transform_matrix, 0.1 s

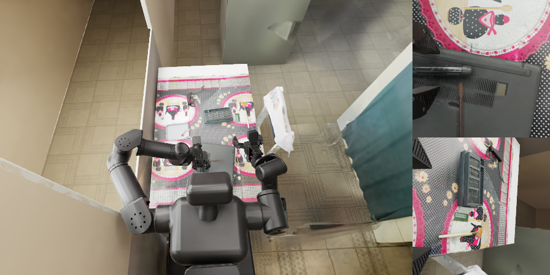R 487 -230 151, 82 12 -56, 15 -99 0, 108. L 336 27 50, 0 0 -100, 4 -100 0, 50. Camera -117 1 1301, 46 -1 -89, -4 -100 -1
right matrix: 0.554 0.147 0.820 0.487 0.084 -0.989 0.121 -0.230 0.829 0.002 -0.560 0.151; gripper: 0.108
left matrix: 0.999 0.035 0.001 0.336 0.035 -0.999 -0.004 0.027 0.001 0.004 -1.000 0.050; gripper: 0.050

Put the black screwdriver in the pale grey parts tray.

left matrix: 0.999 0.036 -0.003 0.335 0.036 -0.999 -0.003 0.026 -0.003 0.003 -1.000 0.041; gripper: 0.008
